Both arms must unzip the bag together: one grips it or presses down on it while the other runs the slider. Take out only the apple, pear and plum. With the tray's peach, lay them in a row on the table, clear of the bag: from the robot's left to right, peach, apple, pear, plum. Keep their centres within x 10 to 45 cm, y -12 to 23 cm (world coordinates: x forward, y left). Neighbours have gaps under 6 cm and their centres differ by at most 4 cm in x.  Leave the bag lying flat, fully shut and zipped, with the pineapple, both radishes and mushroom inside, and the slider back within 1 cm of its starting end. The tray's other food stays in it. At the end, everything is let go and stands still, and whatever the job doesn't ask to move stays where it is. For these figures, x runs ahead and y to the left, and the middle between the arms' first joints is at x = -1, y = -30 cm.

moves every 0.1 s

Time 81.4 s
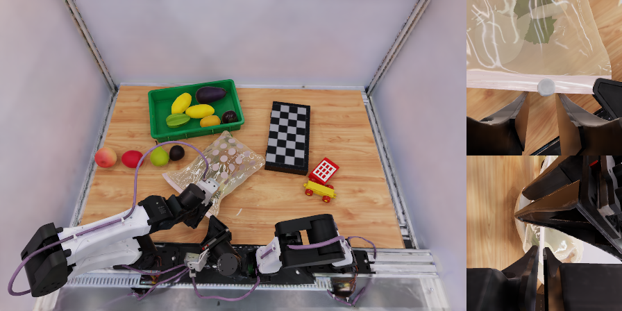C560 R480721323435517574498402521004 L471728330533583544578502437028

R499502499 L504497500500503498500
R499502499 L503497500500503499500
R499502499 L503497499500503499500
R499502499 L502497500
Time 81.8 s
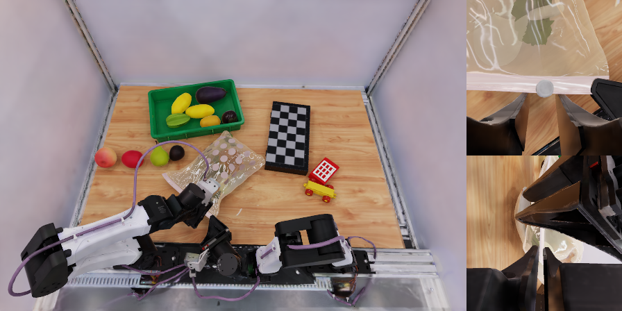C560 R480721323435517574498402521004 L471728329535583543577501436028

R499502499 L502497500
R499502499 L501497501
R499502499 L501498501
R499502499 L501498501
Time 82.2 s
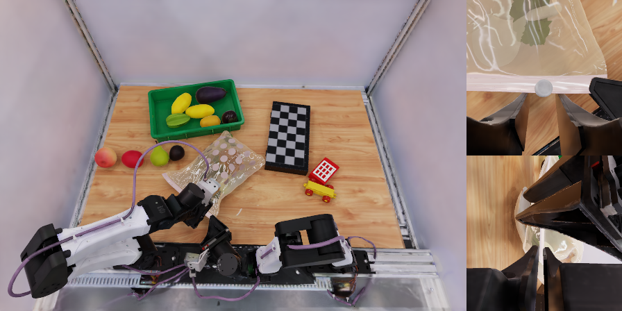C560 R480721323435517574498402521004 L472728329535583543576501435028

R499502499 L501498501
R499502499 L501498501
R499502499 L501498501
R499502499 L501498501
R499502499 L501498501
R499502499 L501498501
R499502499
R500502499
hold
R500502499
hold
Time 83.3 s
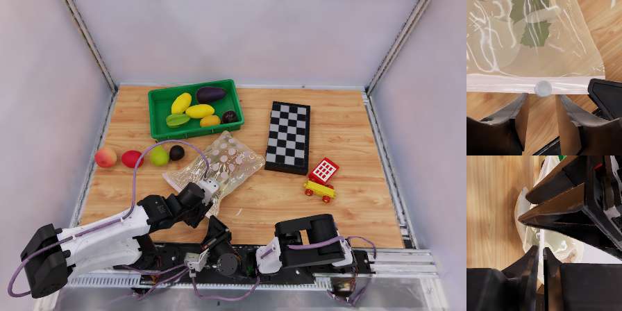C560 R480721323435517574498402521004 L472727330536583543576501435028

R500502499 L499501500500500500472
R500502499 L499501500500500500472
L499500500500500500483
R500502499 L499501499500500500486
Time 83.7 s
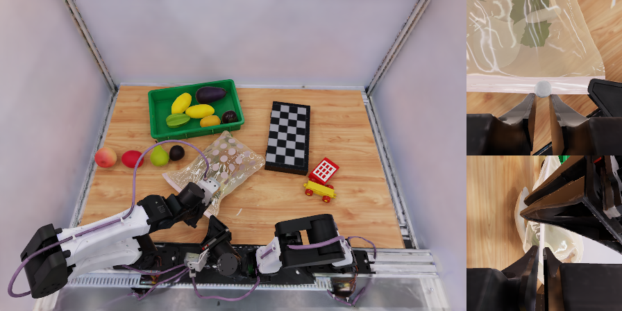C560 R480721323434517574498402521004 L472727330536583543576501435014

R500502499 L500501500500500500486
R500502499 L499501500500500500486
L500500500
hold
R500502499 L500501499
R500502499 L500501500
R500502499 L500501499
L500500499
R500502499
R500502499
R500502499
R500502499
R500502499
R500502499
R500502499
L493501506
L485502513
R500502499 L475502522
L469503527
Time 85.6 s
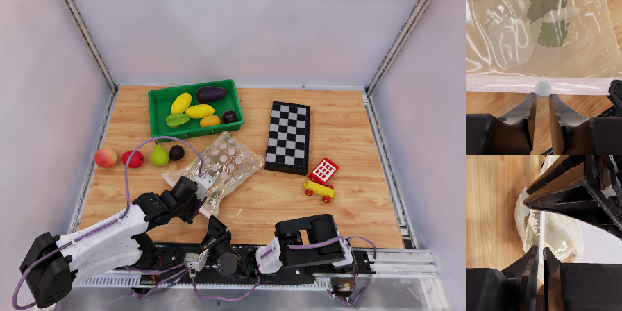C560 R479721323434517573499402521004 L467728334535583543578499437014

R500502499 L473502524501502501490
R501502500 L474502525502504501490
R502502500 L474502526502505501490
R503502501 L476502526502505501490
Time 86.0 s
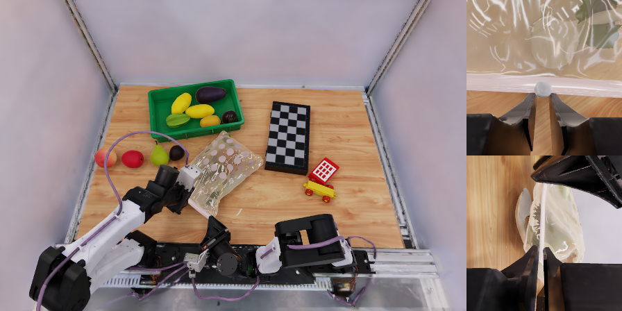C560 R479721323433517572499402522004 L457728341534583544579499439014

R503502501 L475502527502506501490
R503501501 L474501529502506501490
R503501501 L476500528502506502490
R503501501 L475500529502506502490
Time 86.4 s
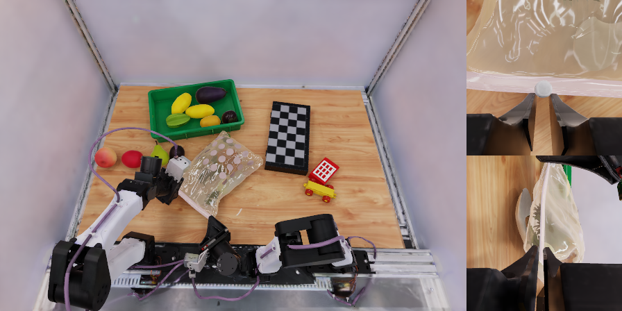C560 R479722323433517572498402522004 L448729349534583544579499439014

R503501501 L476500527502506502490
R503501501 L477501526502506501490
R503501501 L485501519502506501490
R503501501 L488500517502506501490
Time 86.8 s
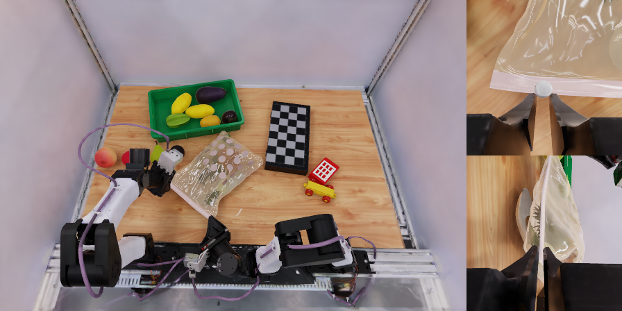C560 R479722323433517572498402522004 L441730355533584543579500439014

R503501501 L489500515502506501490
R503501501 L488500516502506500490
R503501501 L490500515502506500490
R503501501 L492500513502505500490
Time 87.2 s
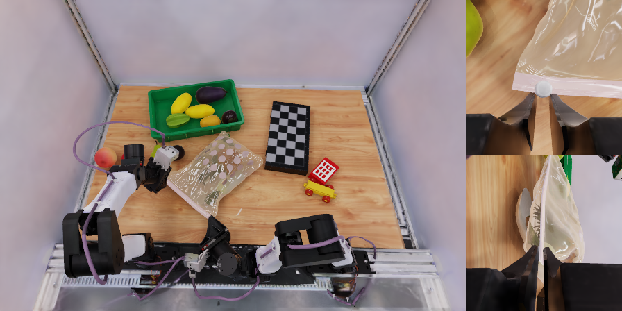C560 R479722323433517572498402522004 L438730358533584543579500439014

R503501501 L494500511502505500490
R503501501 L494500511502505500490
R503501502 L494500511502505500490
R503501502 L494500511502505500490
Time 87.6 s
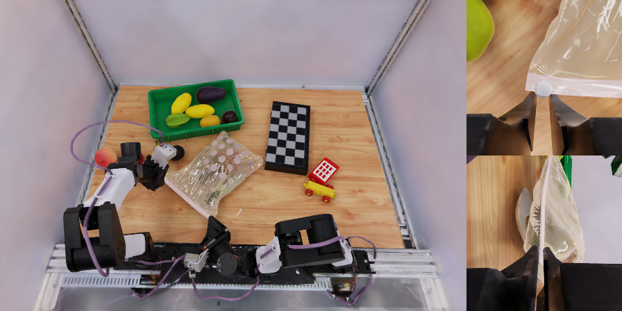C560 R479722323433517572498402522004 L436730360533584543579500439014

R503501502 L496500509502505500490
R503501501 L498500507502505500490
R503501501 L500500506502505500490
R503501501 L500500505502505500490
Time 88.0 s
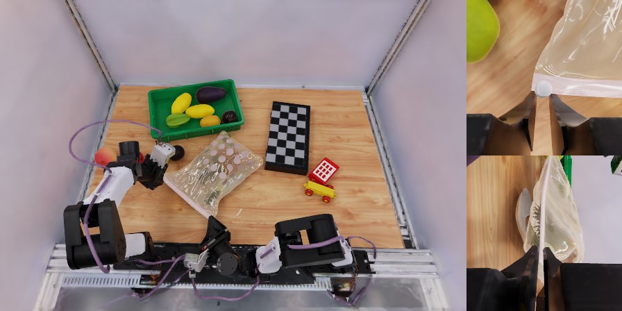C560 R479722323433517572498402522004 L435730361534584543579500439014

R503501501 L500500505502505500490
R503501501 L501500505502505500490
R503501501 L501499504502504500490
R502501501 L501499504502502501490
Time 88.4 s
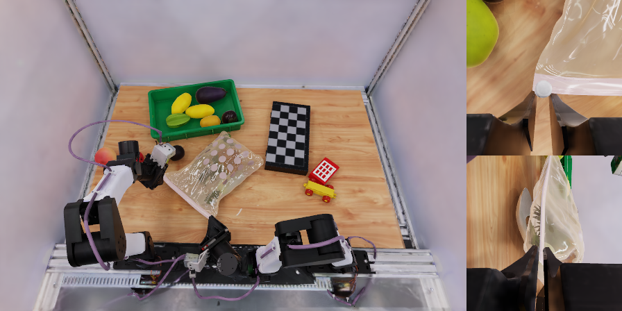C560 R479722323433517572498402522004 L435730361535584542577500436014

R502500501 L500499503
R502500501 L500499503
L499499503
L499499503
L499499503
L499499503
L498499503
L498499503
L498499503
L498499503501499500514
L498499503501499500512
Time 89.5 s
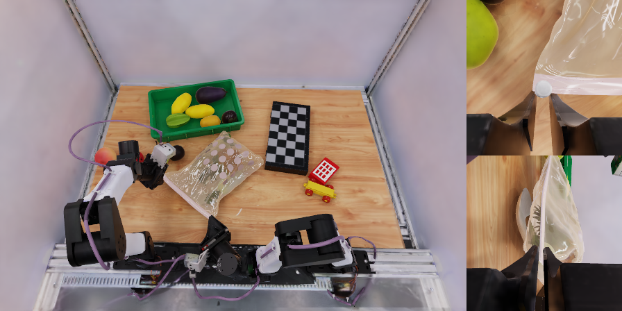C560 R479722323433517572498402521004 L435730362535583543576501435020

L499499503501499500511
L501501497
L501501497
L501501497
L498498492
L494494487
R500500500499500500517 L494483483
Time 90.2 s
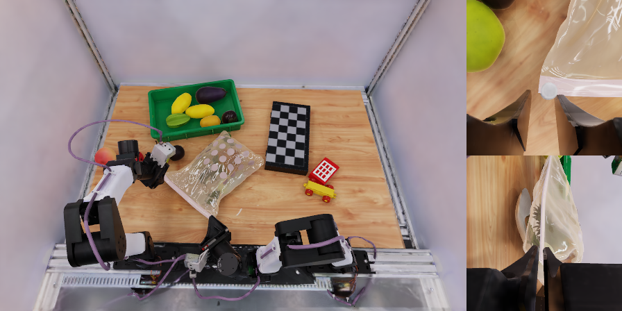C560 R479722323433517572497402521005 L434729362535582544576502435025

R500500500499500500517 L494473479
R499500500499500501531 L503467473498500500509
R495493500499500505517 L513467468497500500509
R493488500499500507511 L521474460494500500507
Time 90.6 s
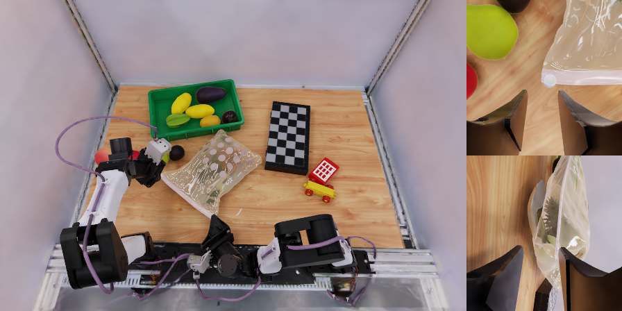C560 R481726323435523572490403521036 L434717361534579551576509435034

R498484493499500508500 L528480452490500498511
R503483488499500508500 L528485450487498497511
R507482484499500508500 L525487452487496497507
R508480485500501508500 L518492458487495498500
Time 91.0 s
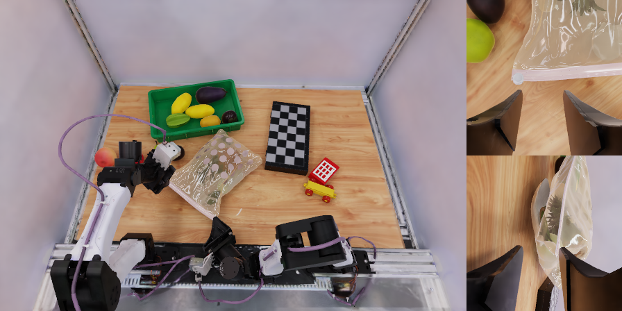C560 R483726321434523571490403522037 L444709353536578550573509433044

R508473486500502508500 L509500467487495498500
R508471488500502507500 L501506474488494499500
R510469490500503507500 L498509479488495499500
R509469492501504507500 L498509481490496500500
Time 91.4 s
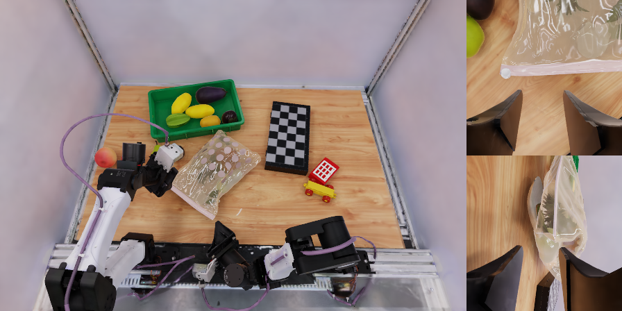C560 R485722316432522570491403522037 L445708350536580549575507434044

R508473494501504506500 L499508482491497500500
R508477496501504505500 L499507483491498500500
R508478497501504505500 L499507484492498499500
R507477497501503505500 L500505487494499499500
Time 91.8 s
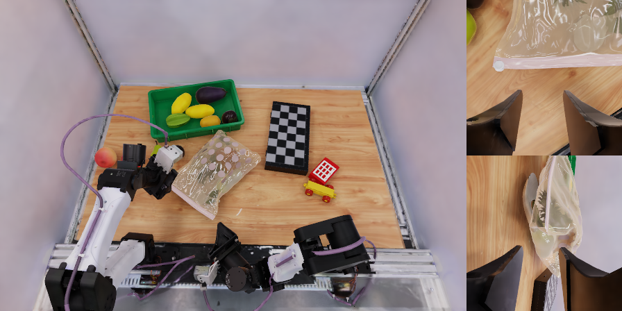C560 R487720315433522571491403522037 L445709347535582545576503436044

R507477496501503506500 L500503492496500500500
R506478497501503506500 L501502495
R504480498501503506500 L500501498
R503482500500503505500
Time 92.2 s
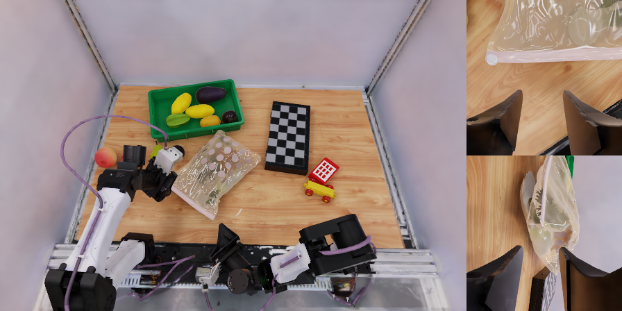C560 R488718313433522571491403522037 L445710345535584543577501436044

R502483501500503505500
R502483501500503506500
R501482500501503507500 L501499502
R500484500501502506500
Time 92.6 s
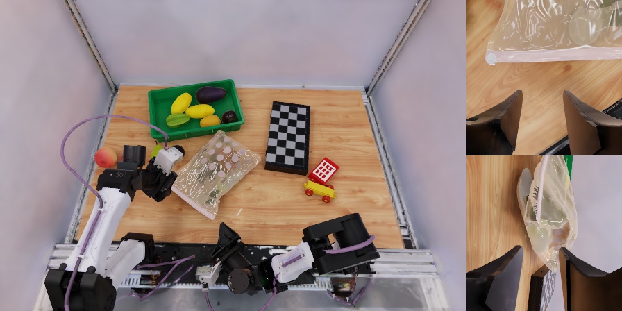C560 R489717314434521572493403522037 L445710345535584543577501436044

R499488500500502505500
R499492500500501503500
R498496500
R498498499
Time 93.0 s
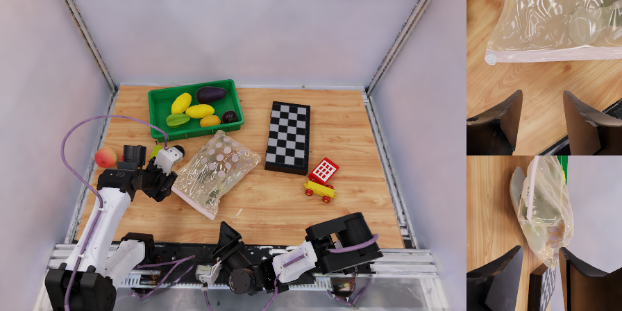C560 R489714314434519573496402522037 L445710345535584542577501436044

R497499499
R498499499
R498500499
R498500499
R498500499
R498500499
R498500499
R498500499
hold
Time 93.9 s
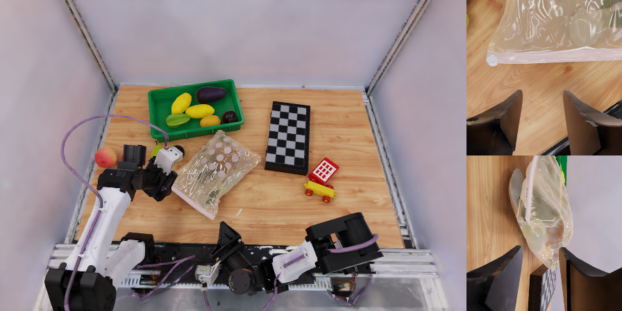C560 R489714314434518573497403522037 L445710345535583543577501436044

hold
hold
hold
hold
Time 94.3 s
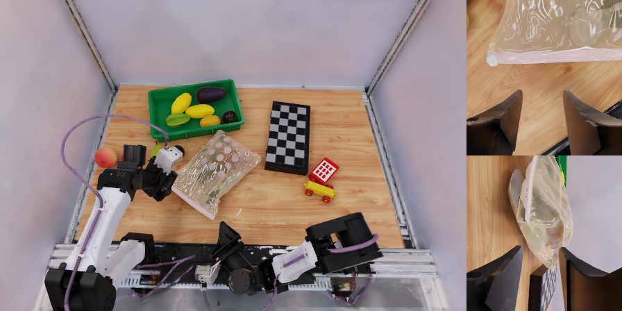C560 R489714314434518573497403522037 L445710345535583543577501436044

hold
hold
hold
hold
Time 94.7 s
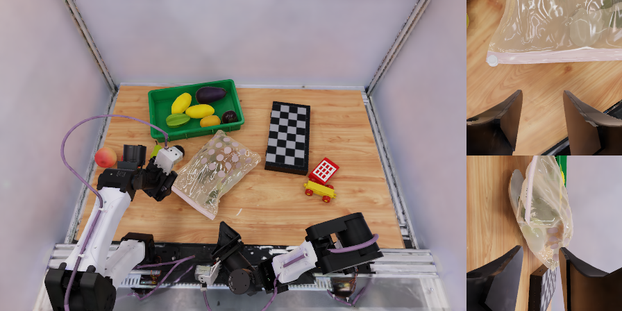C560 R489714314434518573497403522037 L445710345535583543577501436044

hold
hold
hold
hold
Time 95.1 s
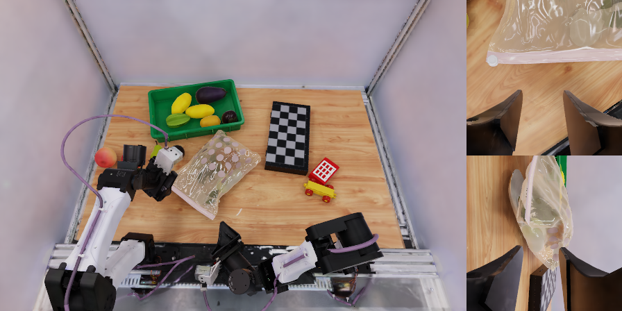C560 R489714314434518573497403522037 L445710345535583543577501436044

done
